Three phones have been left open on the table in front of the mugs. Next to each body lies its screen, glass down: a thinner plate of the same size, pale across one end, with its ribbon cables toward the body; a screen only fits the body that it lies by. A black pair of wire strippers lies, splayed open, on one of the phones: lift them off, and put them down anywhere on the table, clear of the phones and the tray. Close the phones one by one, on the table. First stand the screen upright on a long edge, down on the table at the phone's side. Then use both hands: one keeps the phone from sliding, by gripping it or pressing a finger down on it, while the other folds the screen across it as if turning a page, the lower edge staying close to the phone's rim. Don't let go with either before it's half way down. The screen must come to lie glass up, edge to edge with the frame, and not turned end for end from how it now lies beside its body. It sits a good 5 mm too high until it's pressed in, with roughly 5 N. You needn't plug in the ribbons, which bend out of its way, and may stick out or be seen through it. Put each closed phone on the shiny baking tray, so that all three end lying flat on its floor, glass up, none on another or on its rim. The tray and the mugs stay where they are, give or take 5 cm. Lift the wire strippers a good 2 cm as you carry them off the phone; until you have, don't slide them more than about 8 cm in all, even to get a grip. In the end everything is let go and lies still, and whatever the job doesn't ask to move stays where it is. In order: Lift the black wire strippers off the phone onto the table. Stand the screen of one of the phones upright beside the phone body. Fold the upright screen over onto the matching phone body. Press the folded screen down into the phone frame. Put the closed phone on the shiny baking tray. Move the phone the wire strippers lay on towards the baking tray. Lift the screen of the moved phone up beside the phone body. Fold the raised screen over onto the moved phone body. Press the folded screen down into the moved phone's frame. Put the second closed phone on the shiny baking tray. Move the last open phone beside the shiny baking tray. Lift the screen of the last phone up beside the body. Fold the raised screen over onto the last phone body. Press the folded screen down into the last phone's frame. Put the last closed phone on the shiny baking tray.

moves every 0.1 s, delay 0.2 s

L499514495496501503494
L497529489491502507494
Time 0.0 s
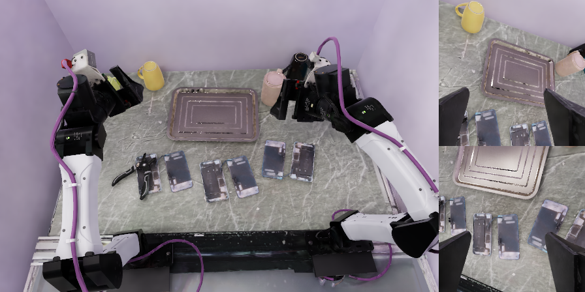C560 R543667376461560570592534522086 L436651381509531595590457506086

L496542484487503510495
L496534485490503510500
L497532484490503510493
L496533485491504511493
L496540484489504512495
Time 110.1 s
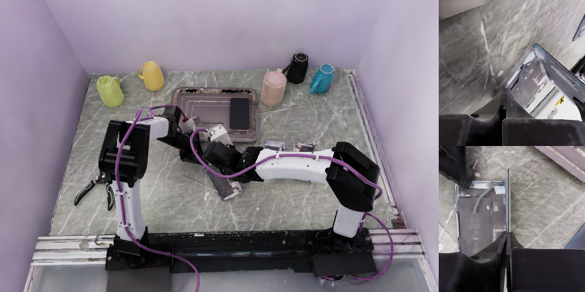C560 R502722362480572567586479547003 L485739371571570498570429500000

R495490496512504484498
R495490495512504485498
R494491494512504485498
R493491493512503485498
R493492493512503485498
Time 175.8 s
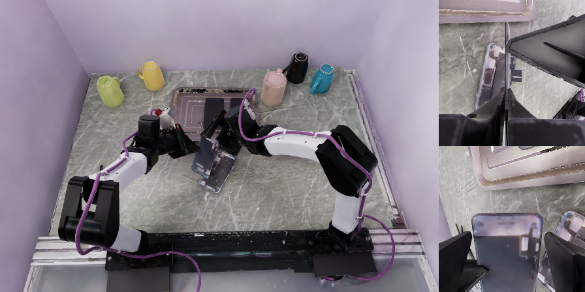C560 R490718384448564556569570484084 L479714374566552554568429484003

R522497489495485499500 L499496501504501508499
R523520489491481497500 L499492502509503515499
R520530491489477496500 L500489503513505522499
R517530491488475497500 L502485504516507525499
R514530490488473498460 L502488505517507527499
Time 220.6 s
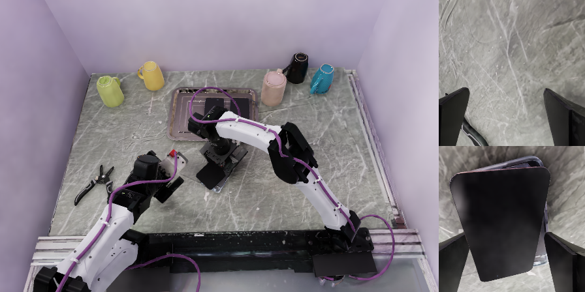C560 R497738367518598507574491434084 L446722352512570570571543445085

R500500500500500500460
R500500500500500500460
R504507498499500498460
R504508497499500498460
R505512497498500497460
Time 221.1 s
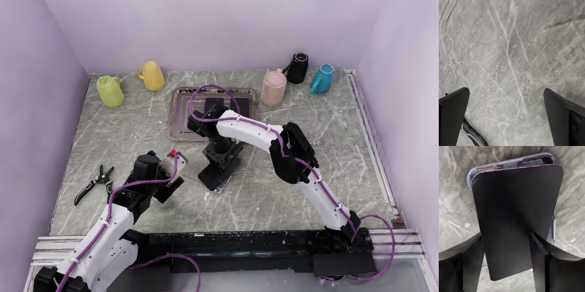C560 R496736368515598509575494434046 L446722352512570570571543445085

R505513497498500497460
R505513497498500497460
R505513497498500497460
R503505498499500498490
R502497499501500500490
R501493500
R501490500502500502490
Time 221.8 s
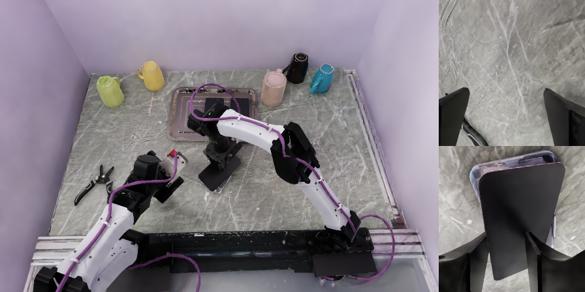C560 R496735368515599509575495434041 L446722352512570570571543445085

R499490501502499502463
R498490503503498503465
R498494503503495503468
R498498504504491503470
R499499504504489503471
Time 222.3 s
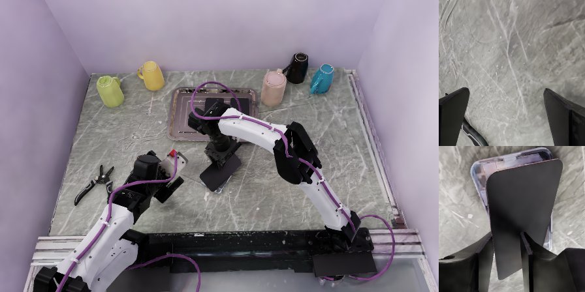C560 R496732367514599509575496434030 L446722352512570570571543445085

R500500504504488502472
R500501505504488502490
R501502506504489502490
R500502508505489502490
R499503509506490503490
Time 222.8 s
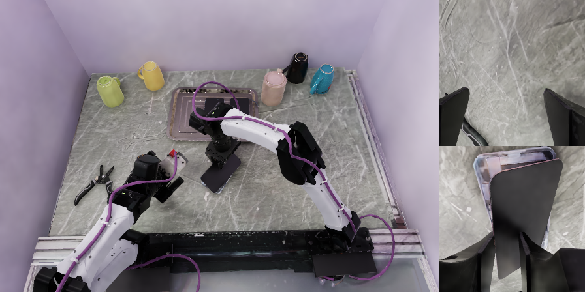C560 R496731366510599511580499441027 L446722352512570570571543445085

R500505508505490501490
R502507507505490500490
R502508507504491499490
R504510506503493498490
R507512505503493497490
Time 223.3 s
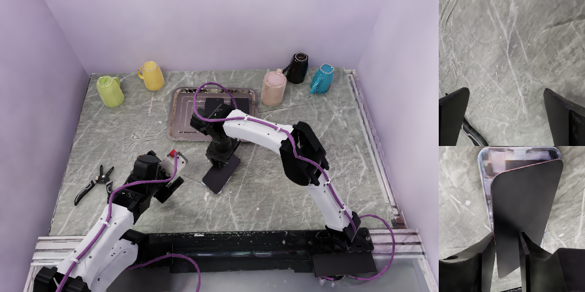C560 R496731366506599512585501448026 L446722352512570570571543445085

R508514503502494496490
R508513503502494496490
R508514504502495496490
R508514504502495496490
R508514504502495496490
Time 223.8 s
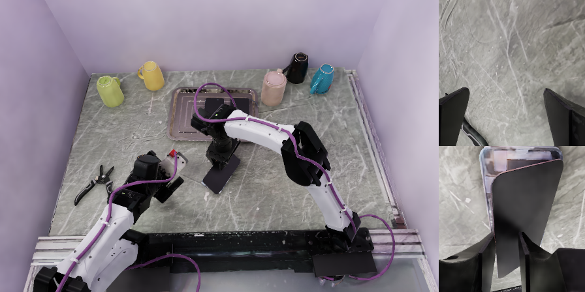C560 R496731365505599513586502450026 L446722352512570570571543445085

R508514504502495495490
R508514504502495495490
R508514504502495495490
R508514504502495495490
R508514504502495495490
